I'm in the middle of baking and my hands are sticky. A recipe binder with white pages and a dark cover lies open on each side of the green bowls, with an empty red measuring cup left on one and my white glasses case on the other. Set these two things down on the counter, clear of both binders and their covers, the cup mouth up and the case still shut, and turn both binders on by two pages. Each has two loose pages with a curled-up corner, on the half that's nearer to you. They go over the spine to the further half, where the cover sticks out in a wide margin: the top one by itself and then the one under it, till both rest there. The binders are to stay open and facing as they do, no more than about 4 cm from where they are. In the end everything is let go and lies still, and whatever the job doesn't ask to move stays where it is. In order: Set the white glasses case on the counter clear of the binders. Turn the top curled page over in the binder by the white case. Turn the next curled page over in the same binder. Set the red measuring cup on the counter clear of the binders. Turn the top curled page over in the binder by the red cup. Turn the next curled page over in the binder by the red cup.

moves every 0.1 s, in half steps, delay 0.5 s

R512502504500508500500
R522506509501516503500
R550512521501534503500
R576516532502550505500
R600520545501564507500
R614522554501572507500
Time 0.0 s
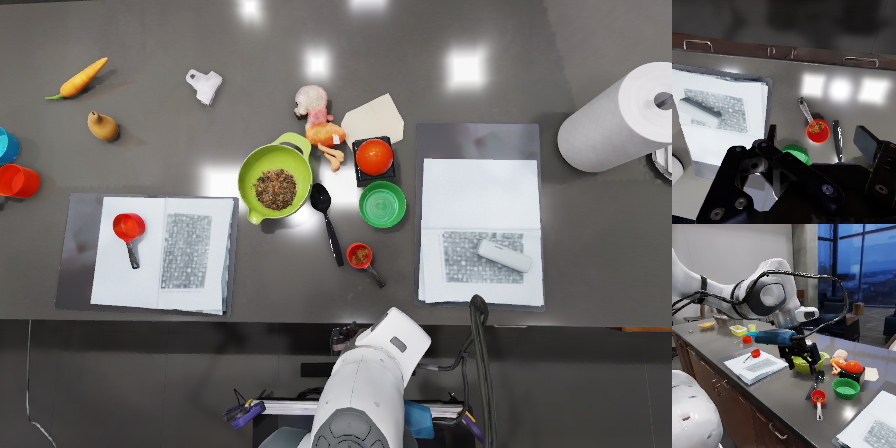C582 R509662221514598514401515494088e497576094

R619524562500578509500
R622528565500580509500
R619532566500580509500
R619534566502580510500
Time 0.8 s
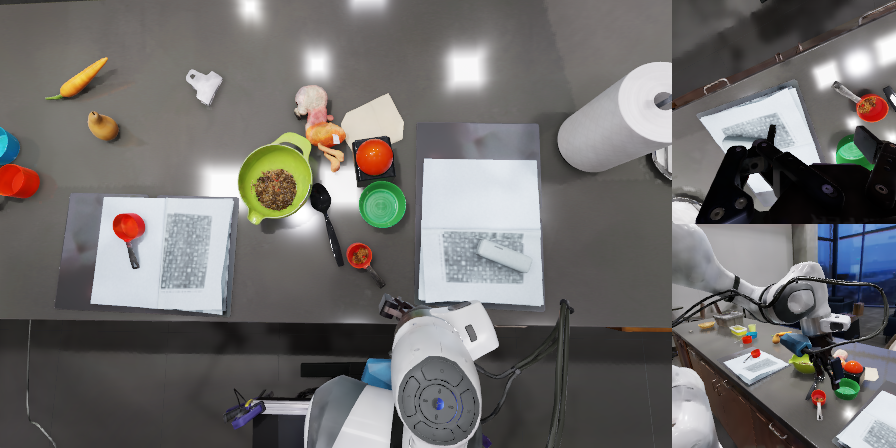C582 R533667229514599508414509550088e493569113

R609554563503582513500
R609558563503582511500
R607562562503580511500
R606564561503580511500
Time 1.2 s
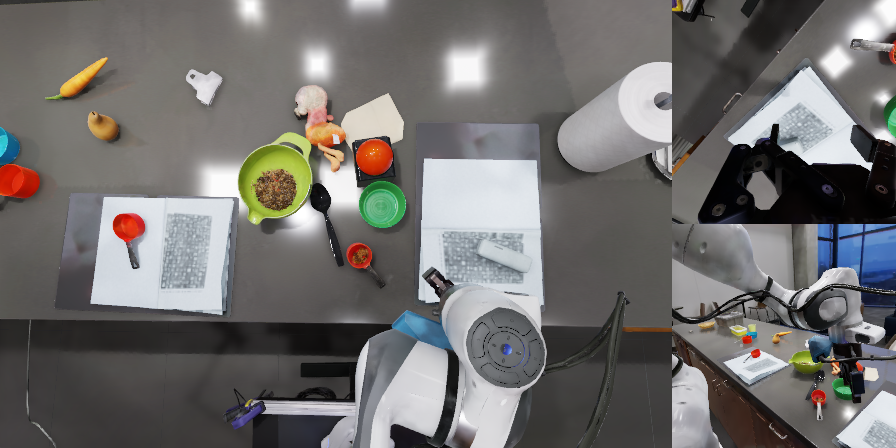C582 R549673235513599503440505579083e497565130

R604568560503580511500
R604572560503582511500
R599570558502578510500
R593568555503572508500
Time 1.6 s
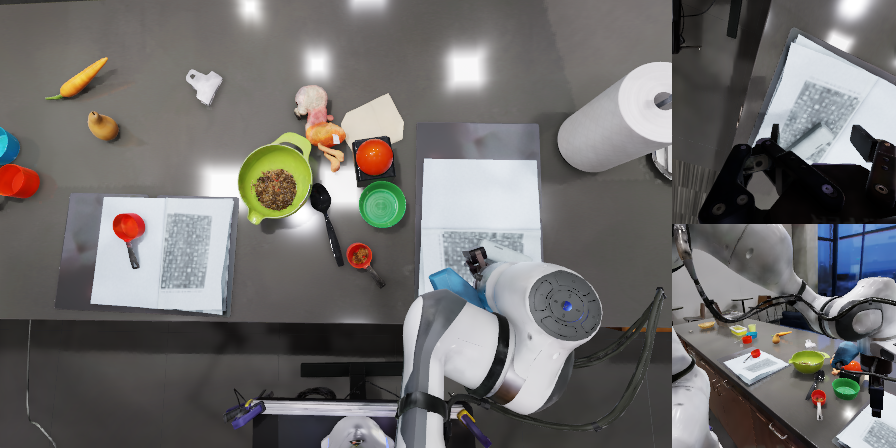C582 R564681242509600500475502597082e505566147

R576552548503556506495
R559540542502544505495
R538522531503528504500
R524508524503518504500
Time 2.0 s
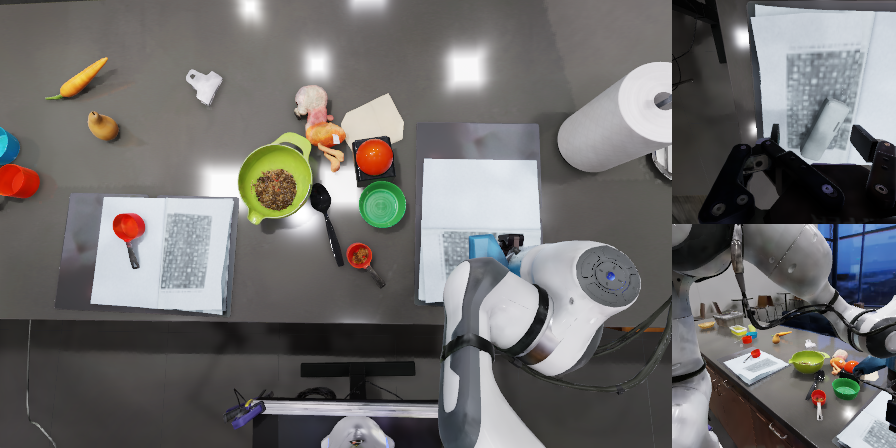C582 R577690248503600499514501599082e513570161

R512498515504512502500
R510494512504508502500
R507494508502506501500
R507496508502506501500
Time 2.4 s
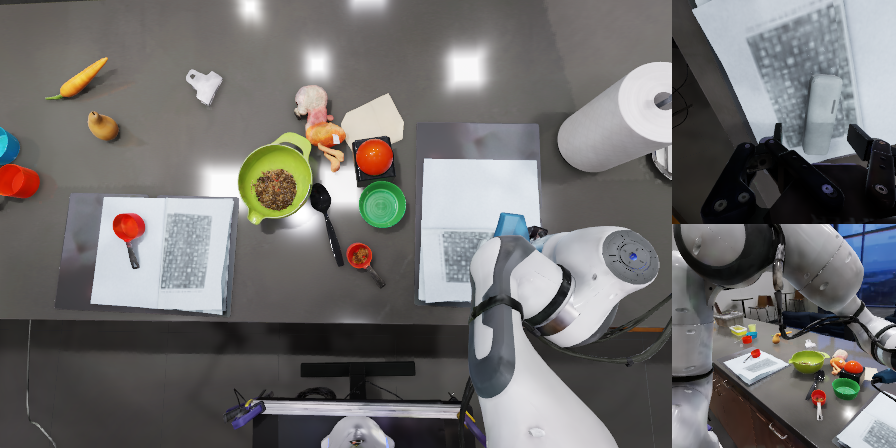C582 R586698252501600498537501593077e519575170

R506496505
R503500504
hold
hold
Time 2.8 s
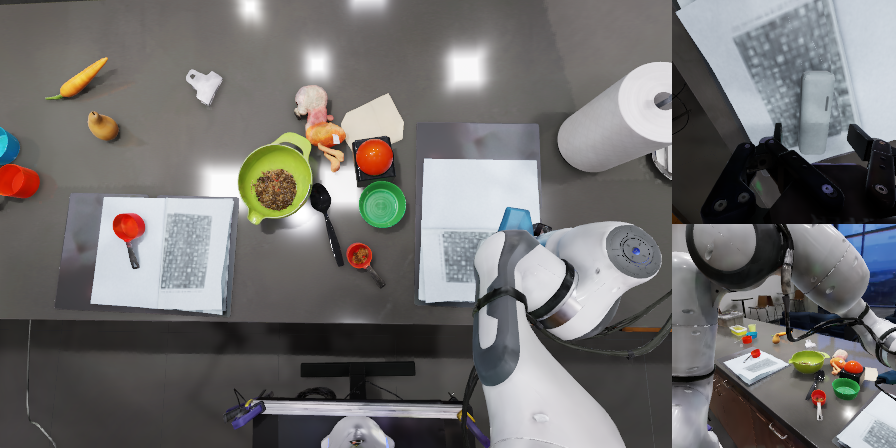C582 R587698253501600499539501592077e520576172

hold
hold
hold
hold
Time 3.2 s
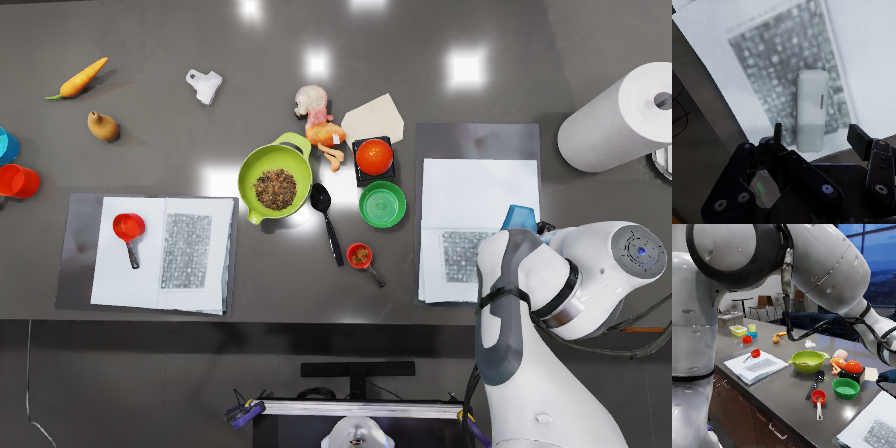C582 R588698254501600500541500591077e520576172

hold
R502514501499496502500
R503530504499492502500
R504546505499492502500
